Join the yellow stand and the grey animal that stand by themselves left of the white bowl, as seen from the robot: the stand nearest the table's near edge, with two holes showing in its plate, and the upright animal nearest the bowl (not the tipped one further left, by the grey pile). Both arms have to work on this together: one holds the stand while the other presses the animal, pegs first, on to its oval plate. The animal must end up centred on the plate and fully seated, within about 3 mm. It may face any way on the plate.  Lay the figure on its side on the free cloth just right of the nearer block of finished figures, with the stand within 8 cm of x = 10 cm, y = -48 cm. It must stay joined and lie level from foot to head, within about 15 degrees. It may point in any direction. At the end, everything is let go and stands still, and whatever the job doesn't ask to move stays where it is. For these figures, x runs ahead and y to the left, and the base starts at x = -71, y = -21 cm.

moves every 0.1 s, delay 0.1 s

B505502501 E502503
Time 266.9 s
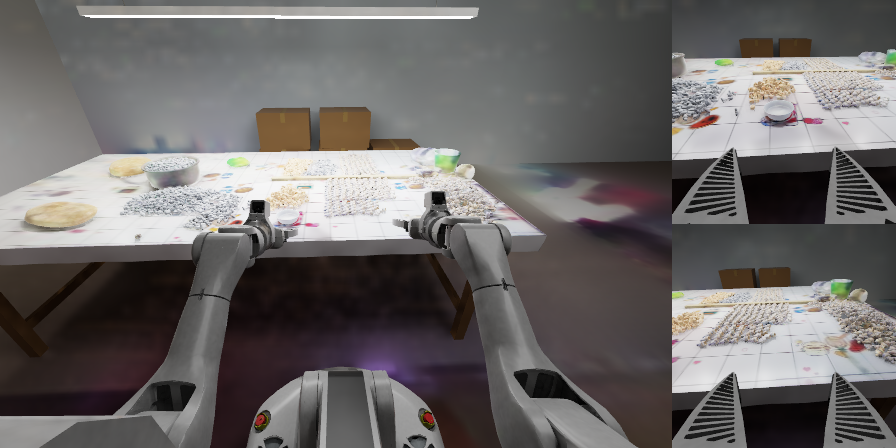C531 R561614442498543590600503501119e552594284 L452619437502546589600499499119e438595281 E500530

B509504500
B513507500
B517509500
B519510500
B520511500
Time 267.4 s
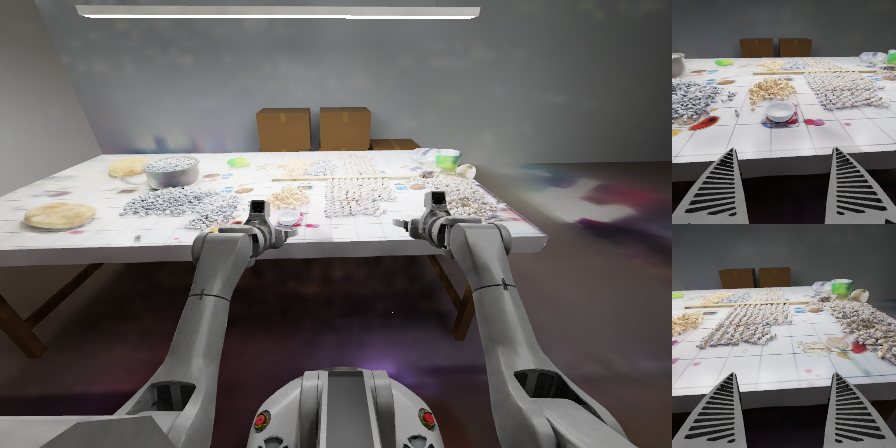C531 R561614442498543590600503501119e551594285 L452619438502546589600499499119e438595281 E500530

B520511500
B520511500
B520511500
B519511500
B519511500
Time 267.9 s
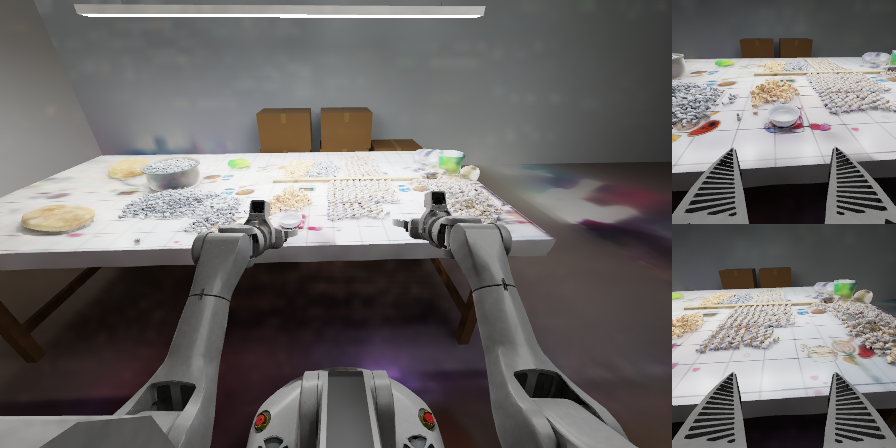C531 R564610445498543590600503501119e554590287 L455616441502546589600499498119e441591284 E500530

B519511500
B520511500
B520511500
B520511500
B520511500
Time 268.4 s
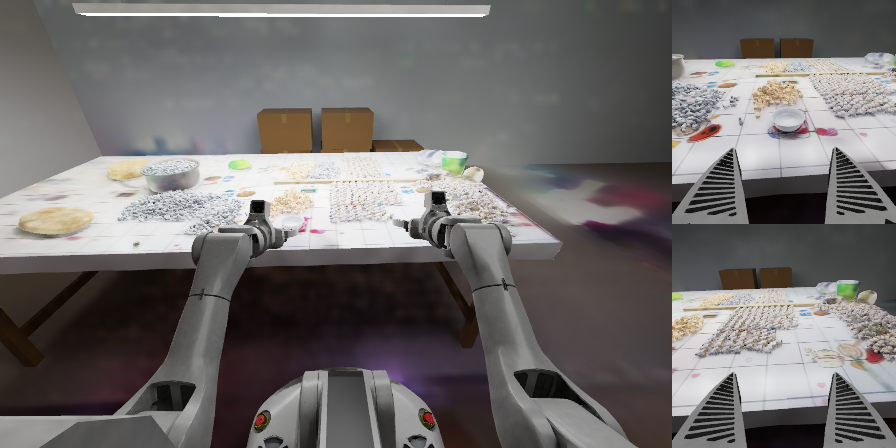C531 R562612445498543590600503501119e552592287 L453618440502546589600499498119e438593284 E500530

B520511500
B520511500
B520511500
B520511500
B519511500
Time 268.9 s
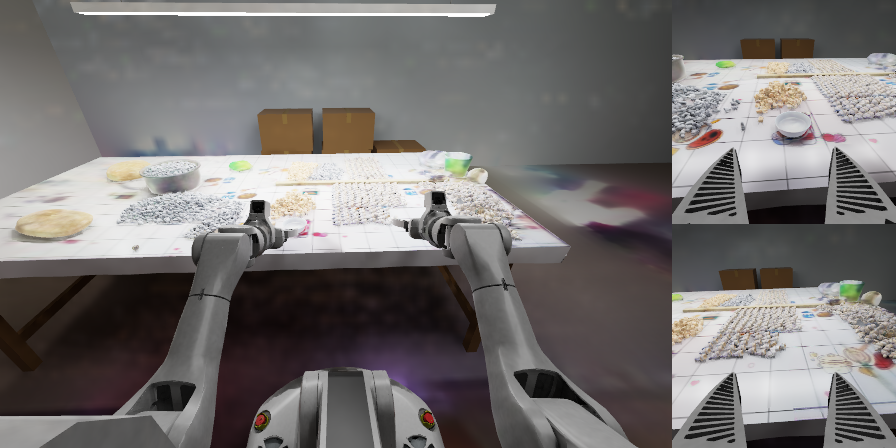C530 R563611446498543590600503502119e555590288 L454616441502546589600499499119e441592284 E500530

B519511500
B519511500
B519511500
B520511500
B520511500
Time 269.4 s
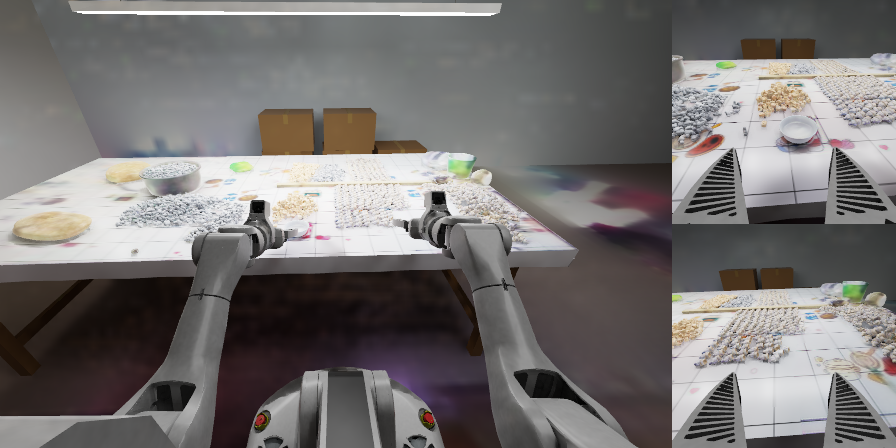C531 R562615442499543590600503500119e551594284 L453620438503546589600499498119e437595281 E500530

B520511500
B520511500
B520511500
B520511500
B520511500
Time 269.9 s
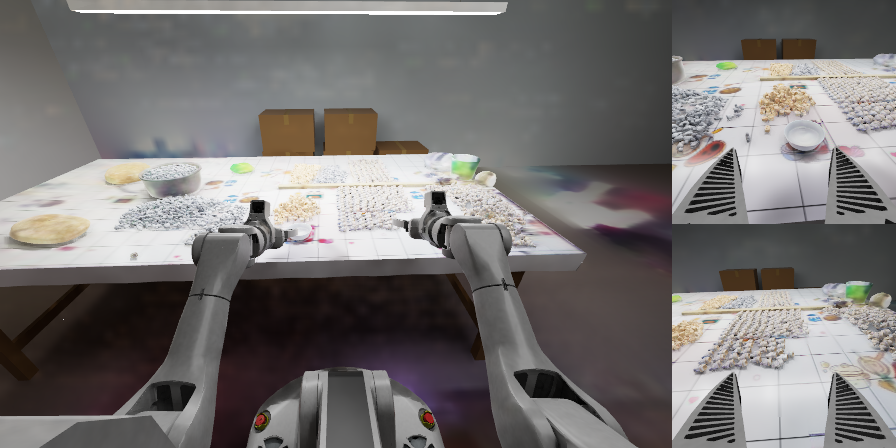C531 R560612443499543590600503500119e549592285 L451618439503546589600499498119e436593283 E500530

B520511500
B519511500
B519512500
B519512500
B520511500
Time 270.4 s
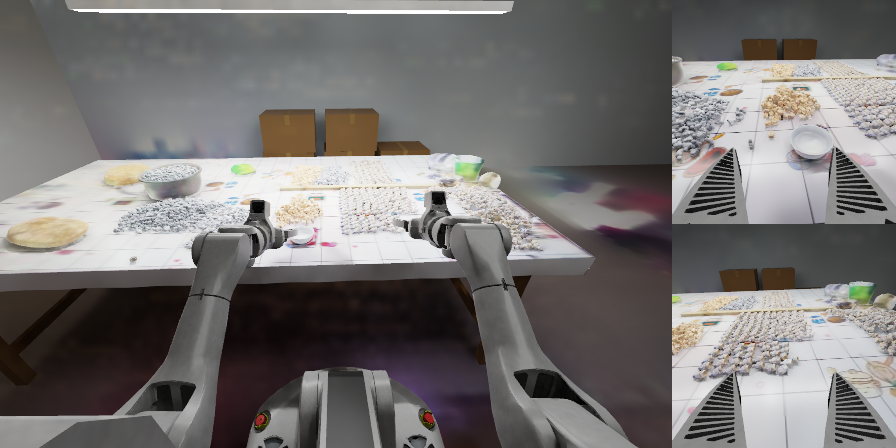C531 R558614442499543590600503500119e547594284 L449619439503546589600499497119e433595282 E500530

B520511500
B520511500
B520511500
B520511500
B520511500
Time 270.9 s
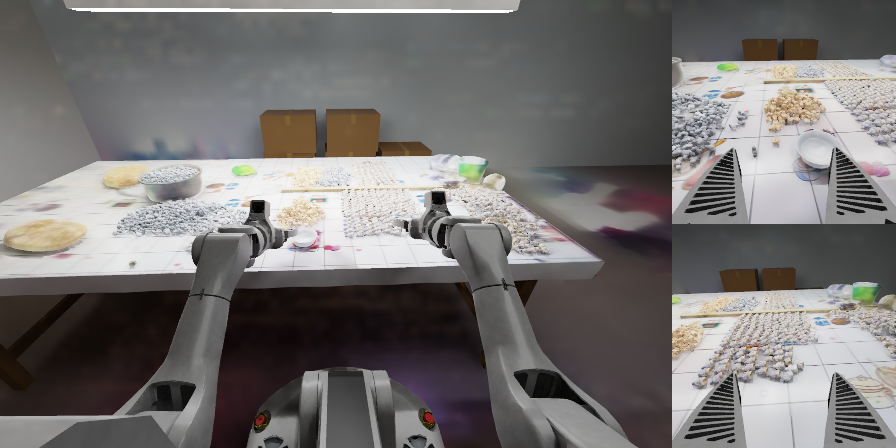C531 R563611445499543590600503500119e552591287 L454617441503546589600499498119e438592284 E500530

B519511500
B519511500
B519511500
B520511500
B520511500
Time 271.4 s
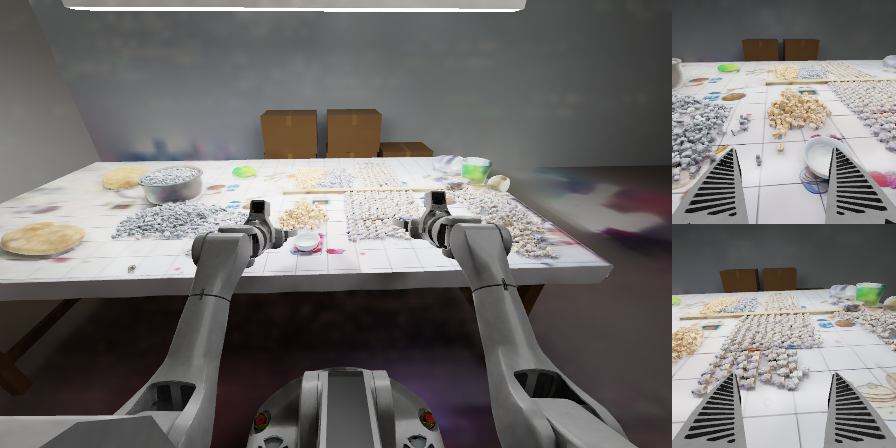C530 R559608444499543590600503500119e547588286 L450613441503546589600499497119e433589284 E500530

B520511500
B520511500
B520511500
B520511500
B520511500
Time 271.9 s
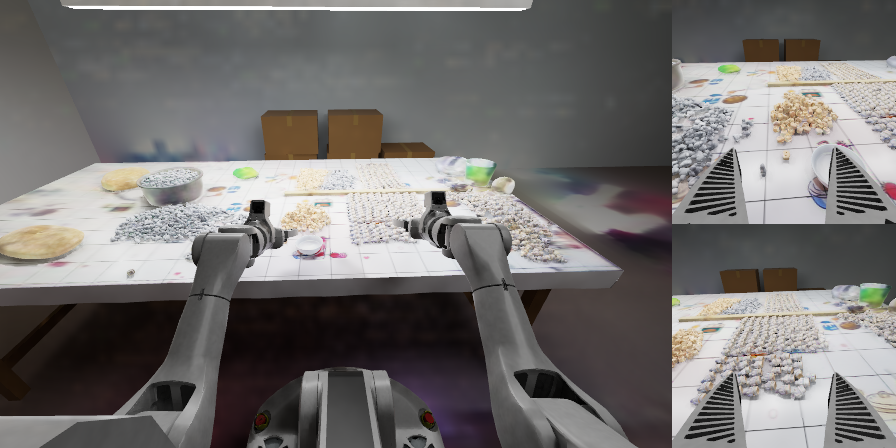C530 R562607441499543590600503500119e552586283 L453612437503546589600499498119e438587281 E500530

B520511500
B519511500
B519511500
B519511500
B520511500
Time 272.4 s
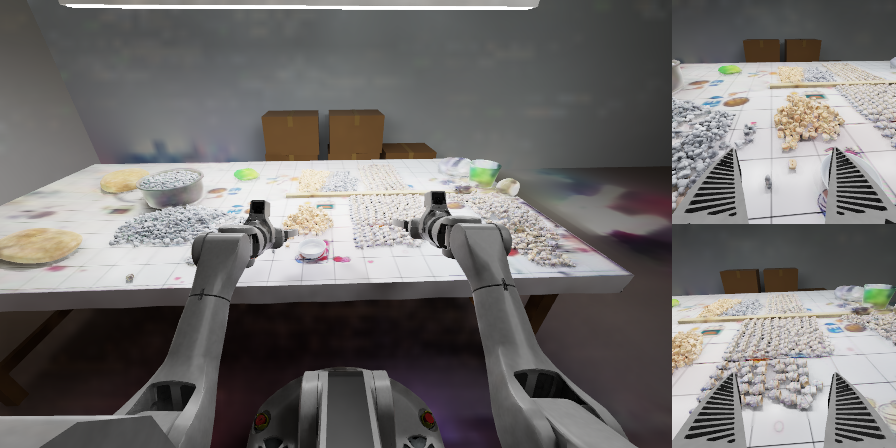C530 R560607449499543590600503500119e549587291 L451613445503546589600499498119e436588289 E500530

B520511500
B520512500
B520512500
B520512500
B520511500
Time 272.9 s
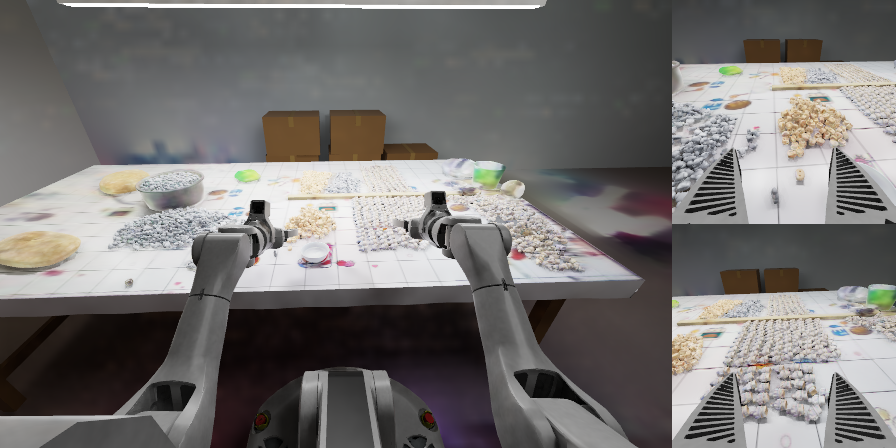C531 R562615443498543590600503501119e552595285 L453621439502546589600499498119e438596282 E500530

B520511500
B519511500
B519511500
B519511500
B520511500
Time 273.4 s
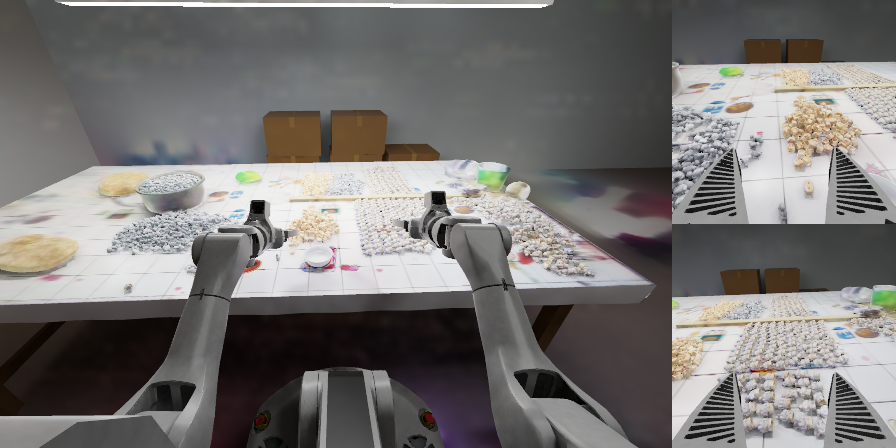C531 R561614444498543590600503501119e551593287 L452619441502546589600499498119e437595284 E500530

B520511500
B520511500
B520511500
B520511500
B520511500
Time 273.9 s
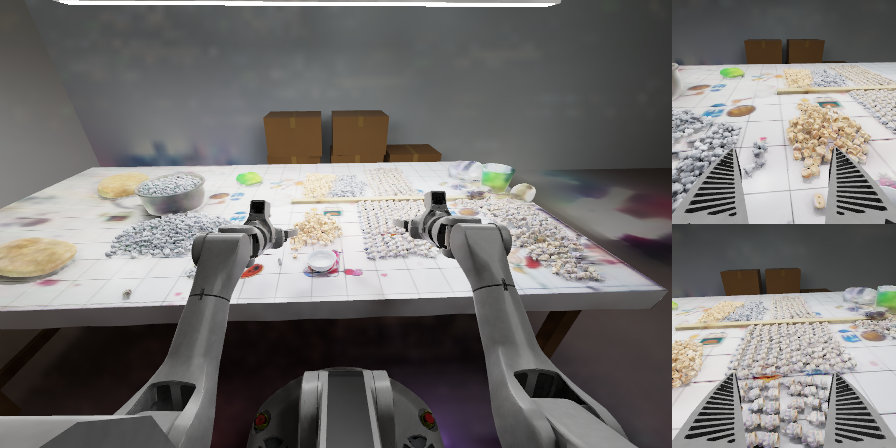C530 R561611445499543590600503500119e551591287 L452617441503546589600499498119e437592285 E500530

B520511500
B519511500
B519511500
B519511500
B520511500
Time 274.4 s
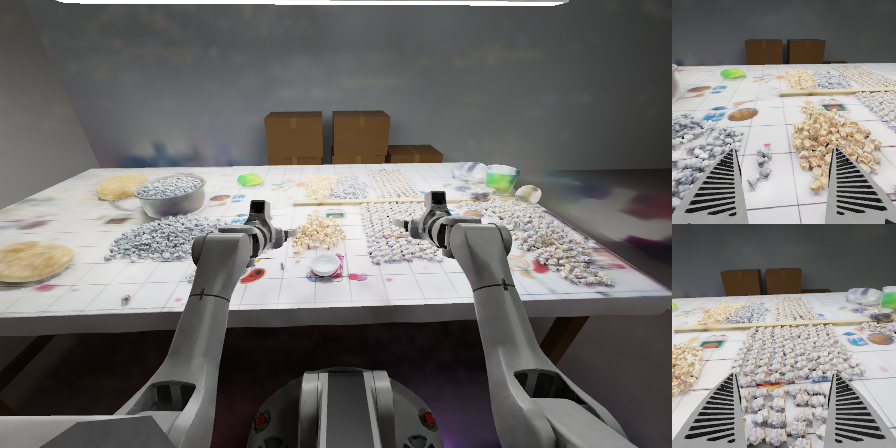C531 R560614443499543590600503500119e549594285 L451619439503546589600499497119e435595283 E500530

B520511500
B520511500
B520511500
B520511500
B520511500
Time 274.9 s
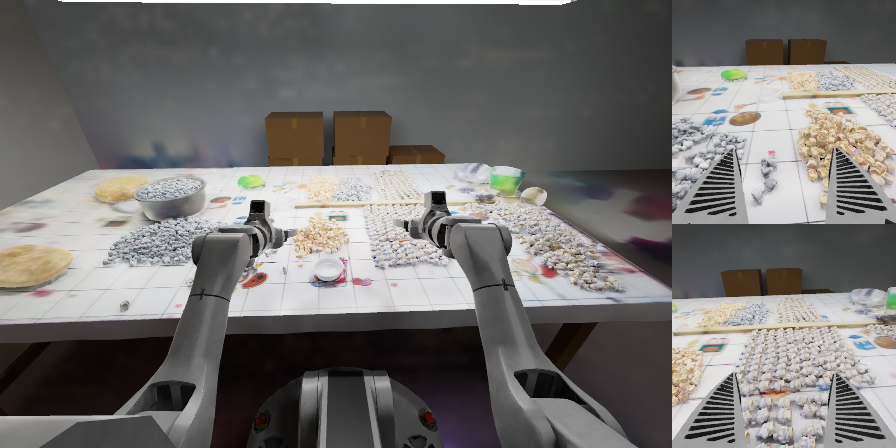C530 R562612448498543590600503501119e552592290 L453618443502546589600499498119e438593287 E500530

B520511500
B519511500
B519511500
B519511500
B520511500
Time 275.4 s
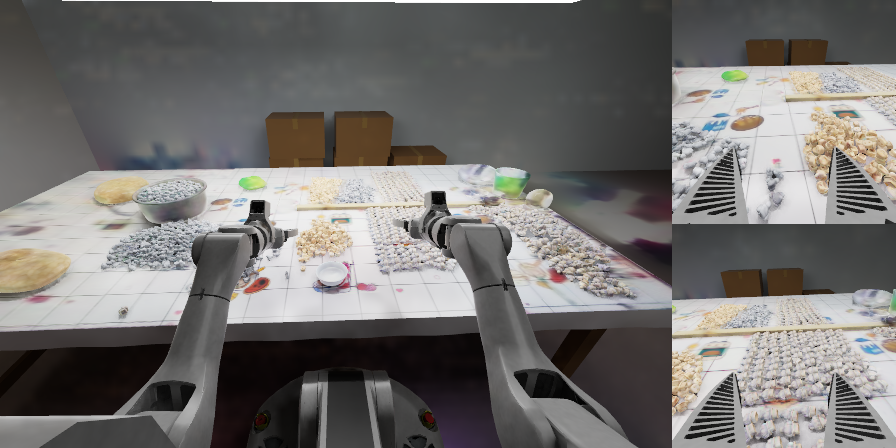C530 R562610446498543590600503501119e552590288 L453615441502546589600499498119e439591285 E500530

B520511500
B520511500
B520511500
B520511500
B520511500
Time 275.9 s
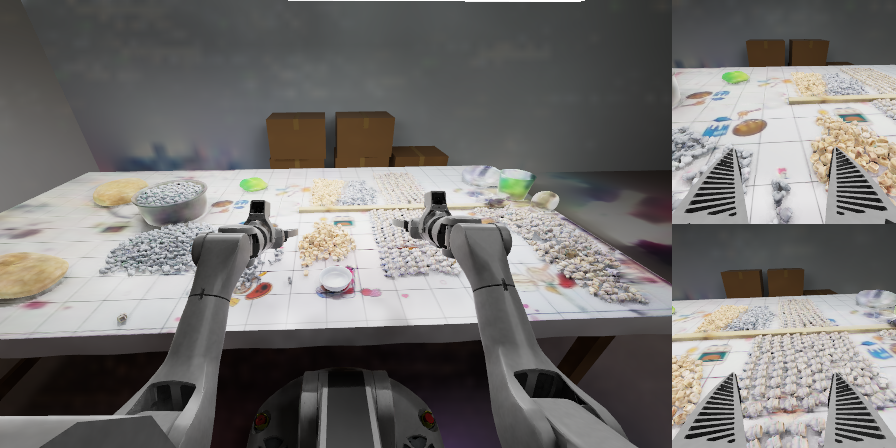C531 R563613443498543590600503501119e553592286 L454618439502546589600499498119e440594282 E500530

B520512500
B519512500
B519512500
B519511500
B520511500
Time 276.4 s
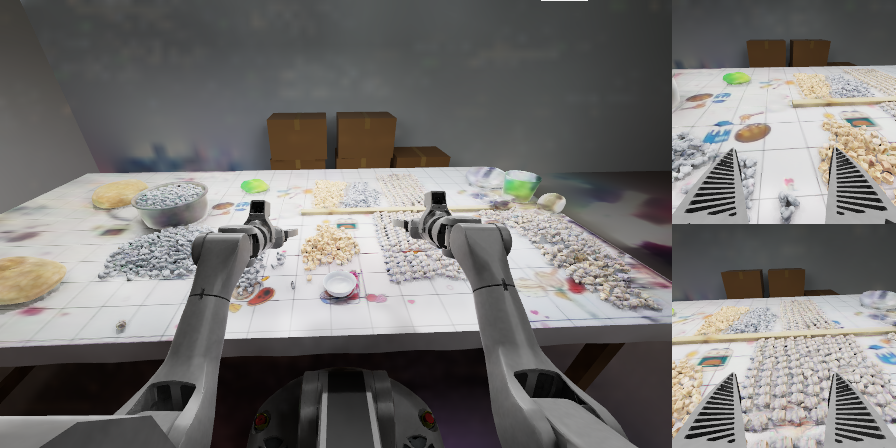C530 R561613445498543590600503502119e553593287 L453618440502546589600499499119e439594283 E500530

B520511500
B520511500
B520511500
B520511500
B520511500
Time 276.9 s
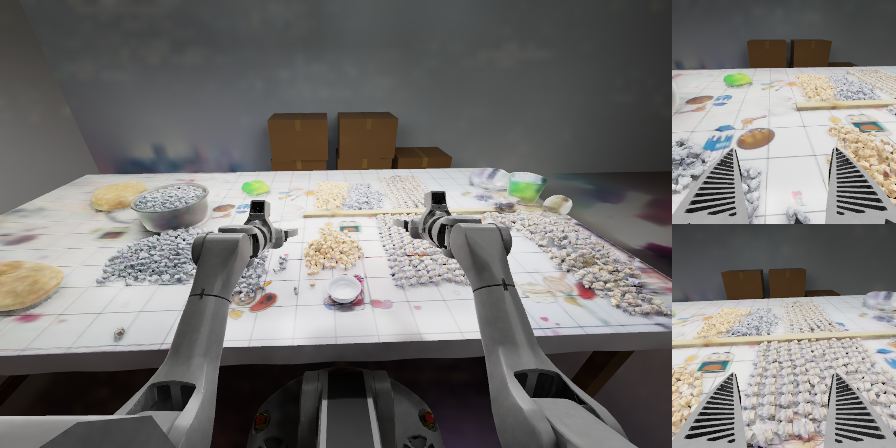C530 R562609447498543590600503501119e552589290 L453615443502546589600499498119e438590287 E500530

B520511500
B520511500
B519511500
B515509500
B510507500
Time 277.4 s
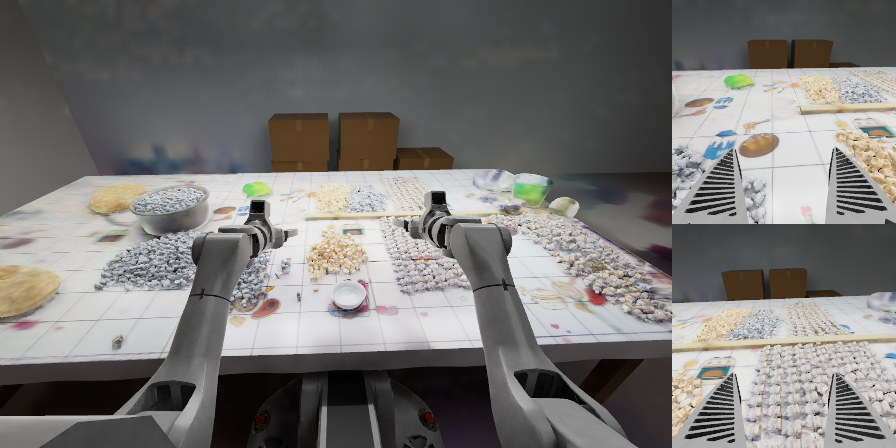C531 R560613444498543590600503501119e550592286 L451618440502546589600499498119e436594283 E500530

B506504500
hold
hold
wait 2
R496500497499497499500 L503500492501501500500
R492500494498495498500 L507500484
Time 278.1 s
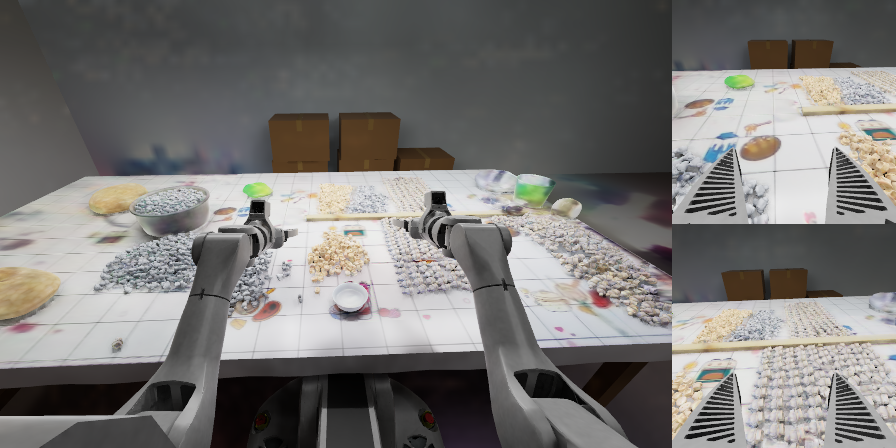C531 R564613444498543590600502502119e555593286 L455618439502546589600499498119e441594281 E500530

R487500491498492497495 L512502474502503500485
R484501488497489496495 L514504467502504500485
R485502487496489496500 L514505466502503499494
R486501488497490496495 L515504466503503499487
R485499488497489496495 L517504465503504499487
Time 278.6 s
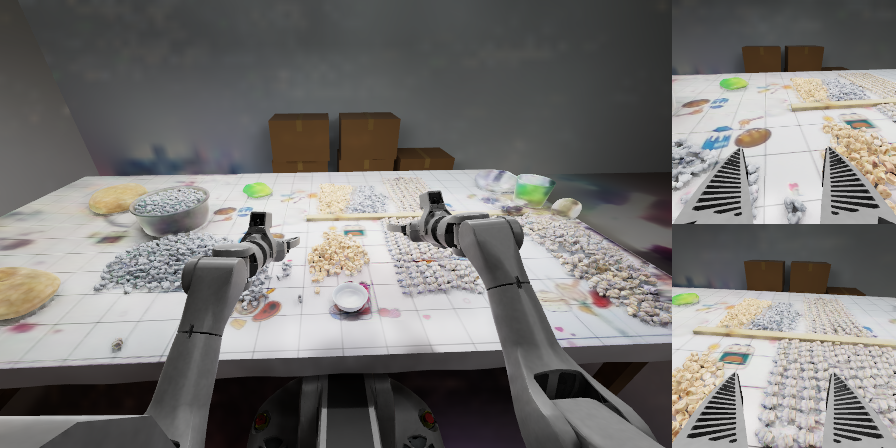C531 R557614438486548587598497517113e562594286 L461618426506542591600499494099e440599269 E500530

R485500487497489495500 L516504463503504499494
R491499492498493496500 L511503474502503500500
R490499492498493497500 L512504474501503500488
R485499489497490497500 L514502469502503499488
R484499488497489496500 L515503464503504499494
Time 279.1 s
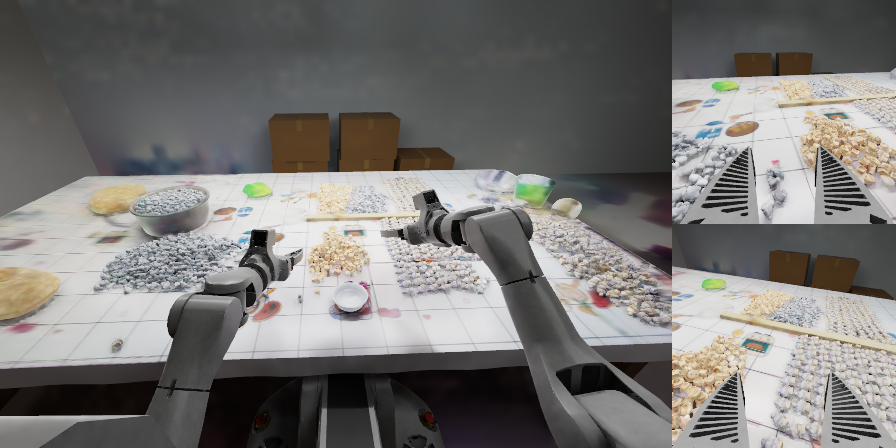C531 R549614433475553581594492533109e570593286 L468619411512537592599499488079e440602252 E500530

R491498492498493497500 L511504474502503500500
R490498492498492497491 L512504474502503500487
R485499489497490496491 L514501469502503499487
R486499488497489495500 L515503464502504500495
R491498492498493497500 L511503474502503500500
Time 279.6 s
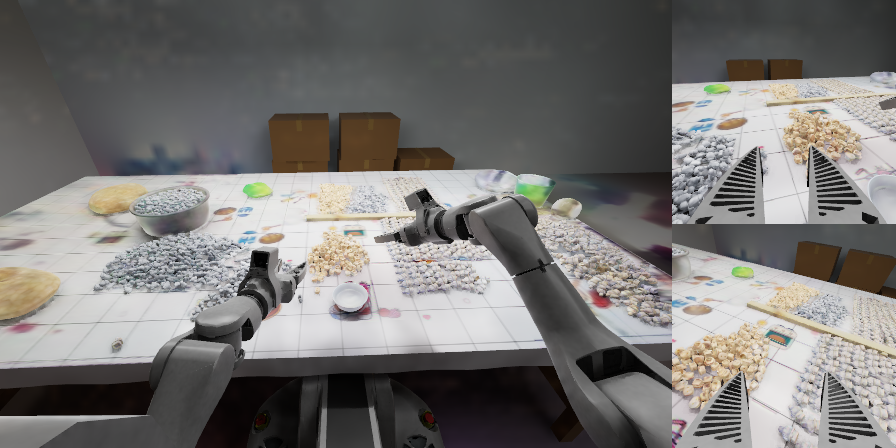C531 R542615427466558573586489549100e579591289 L474619397517533593598498482062e438602236 E500530

R491498492498493497496 L510504474502502500487
R484500488497489496500 L512503469502503500487
R484499488496488495500 L513504465502503500494
R493497495498494497500 L508504477
R491496493498492497495 L506510477501502500500
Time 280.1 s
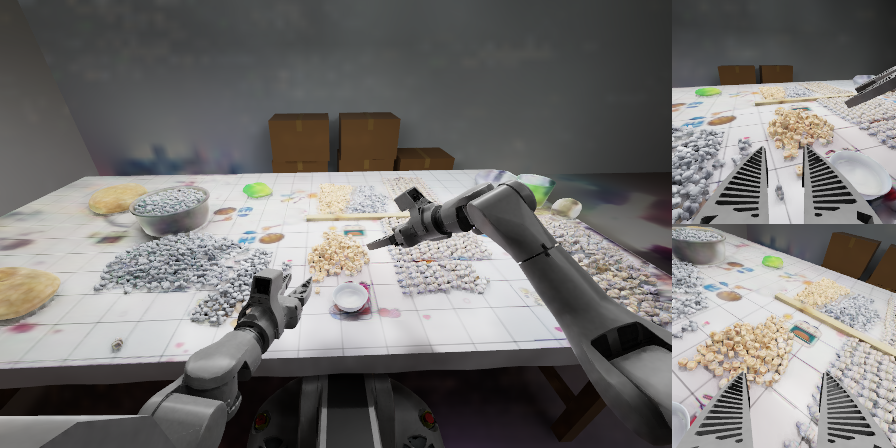C531 R534615422458564564576486564096e586586293 L480620383522529593597498478047e437598221 E500530

R483501485496487495495 L507514472502502500500
R487498490497489496500 L507516474
R487495491498489495495 L504521477
R479498485496485494495 L502526477
R487495492498490496500 L501521484
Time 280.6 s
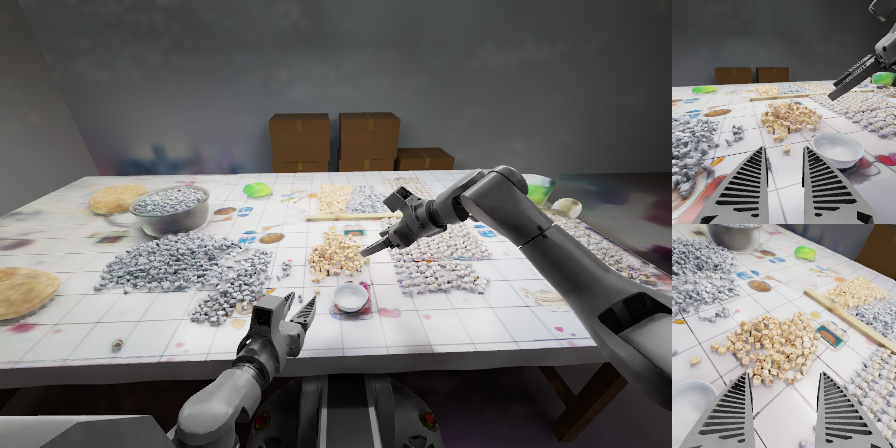C531 R526617414451572550560486579088e591580298 L483627372524527593597498476047e436594211 E500530

R488492493498490496500 L501515488
R479499483496485495500 L501513489
R477494485496483494491 L500511492
R478494487496483493491e500470524 L500505496
R477492488497483493491
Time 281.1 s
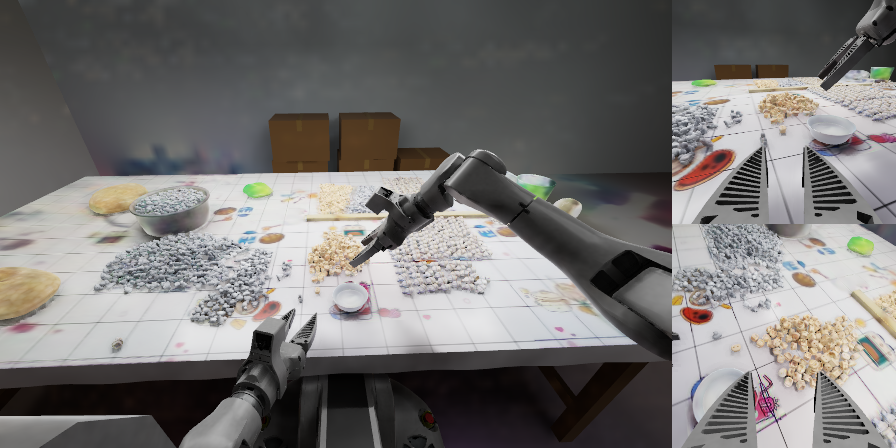C531 R515618404448580530536489593079e592570307 L484634366524528593597498476048e435591207 E500530

R477489488497483494500
R474491486497483494493
R473493485496483494500
R472494484496482494493e481467523
R472493485496482494500e478465522
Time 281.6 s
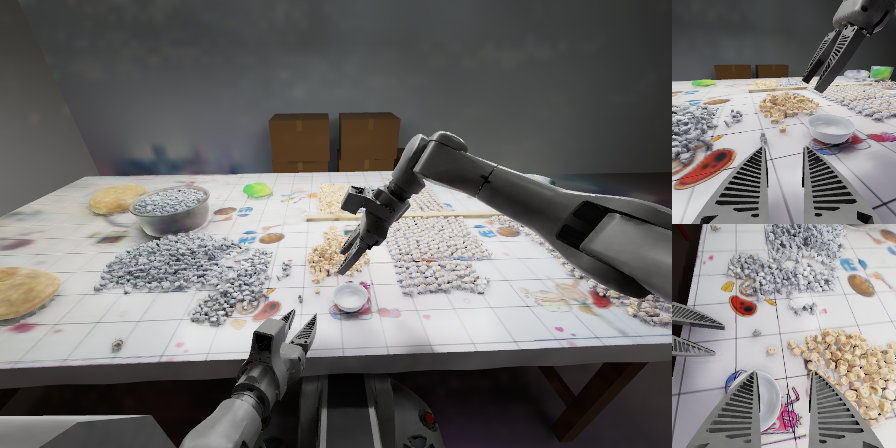C531 R502620391453588503501497600066e584557318 L484634366524528593597499476048e435591207 E500530

R473489491498484495494
R469494488498486496500
R468506488498490497500
R469510490499494498500e477490506
R478509492500497499500e488489504
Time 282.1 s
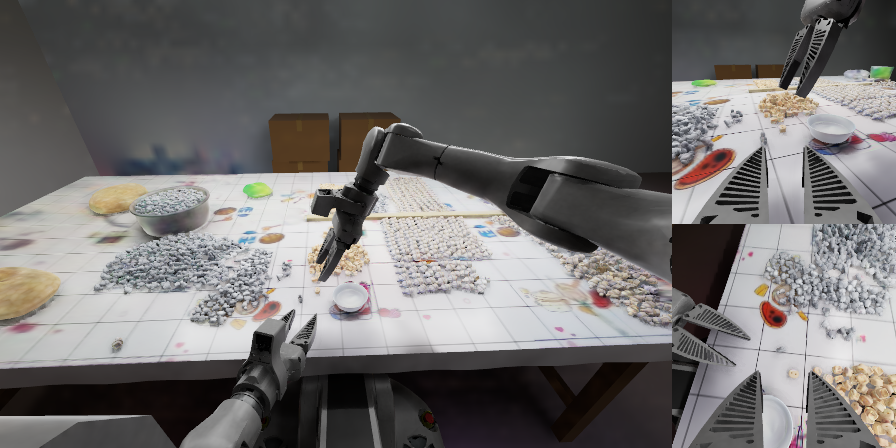C531 R490620386459591491482502598060e572549324 L484634366524528593597499476048e435591206 E500530

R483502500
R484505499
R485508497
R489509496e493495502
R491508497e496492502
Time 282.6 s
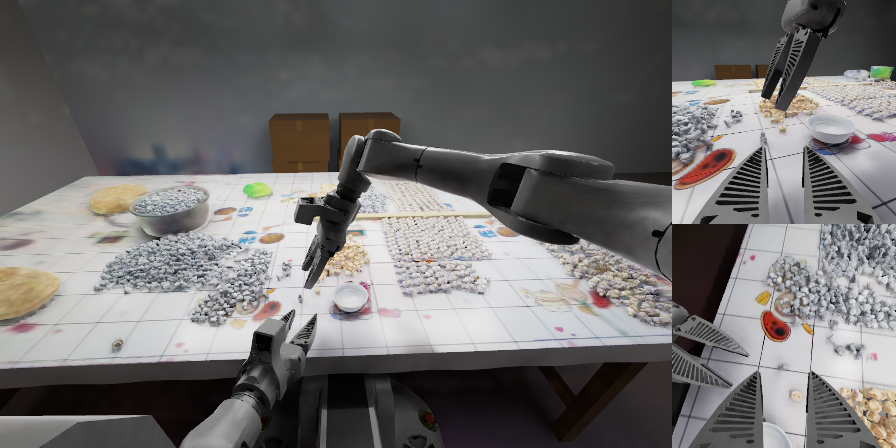C531 R481624384460591491480501598060e567547325 L484634366524528593597499476048e435591206 E500530

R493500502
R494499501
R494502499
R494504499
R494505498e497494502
